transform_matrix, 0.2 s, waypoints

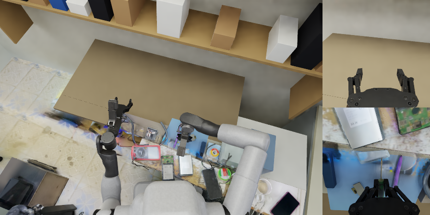R 391 -119 49, -7 2 -100, 25 97 0, 12. L 571 217 262, 96 -17 -24, -17 -99 0, 72. Camera 50 26 1245, 43 -1 -90, -3 -100 0
right matrix: -0.965 0.254 -0.067 0.391 0.254 0.967 0.017 -0.119 0.069 -0.001 -0.998 0.049; gripper: 0.012
left matrix: 0.239 -0.171 0.956 0.571 -0.043 -0.985 -0.165 0.217 0.970 -0.001 -0.243 0.262; gripper: 0.072

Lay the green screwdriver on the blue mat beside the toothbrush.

right matrix: -0.948 0.311 -0.061 0.419 0.310 0.950 0.018 -0.118 0.064 -0.001 -0.998 0.036; gripper: 0.000
